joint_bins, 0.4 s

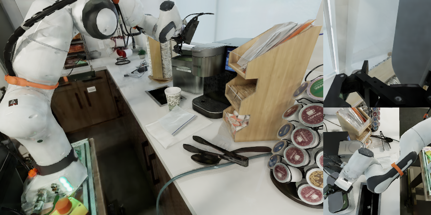R joints 7 34 22 -83 9 161 -105, 791 378 583, 56 51 -65, -64 -24 -73, 88. Camera 199 -551 762, 34 80 -49, 90 -43 -10

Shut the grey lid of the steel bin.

129 128 127 128 129 128 128 254
